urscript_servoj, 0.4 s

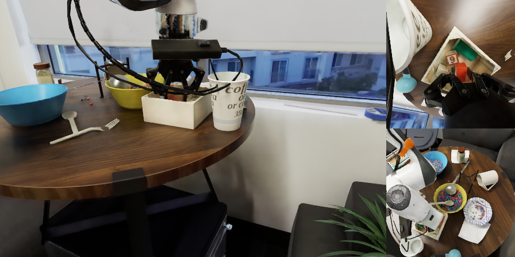R joints 11 11 -15 -126 19 139 -74, 562 -14 29, 6 16 -99, -83 56 4, 42. Camera 153 -481 245, 64 64 -42, 70 -72 -2
servoj([0.1901, 0.1918, -0.2651, -2.1985, 0.3232, 2.4219, -1.2835])
rq_move(133)

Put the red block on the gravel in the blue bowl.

servoj([0.1947, 0.1820, -0.2666, -2.2089, 0.3184, 2.4248, -1.2680])
rq_move(134)
